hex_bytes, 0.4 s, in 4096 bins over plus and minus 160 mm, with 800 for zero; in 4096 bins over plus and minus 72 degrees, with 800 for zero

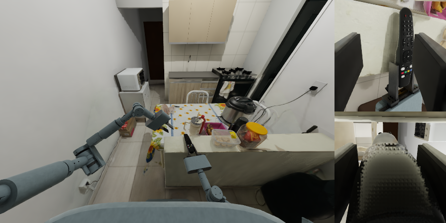R 170 663 411, -16 6 98, -99 0 -16, 44. L 13 543 487, 63 77 13, 76 -64 15, 41. Base. Camera 694, -1 61 79, 100 1 0

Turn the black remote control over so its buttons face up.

8397ED8098037FE7FDA268008008008008008008AB800800800
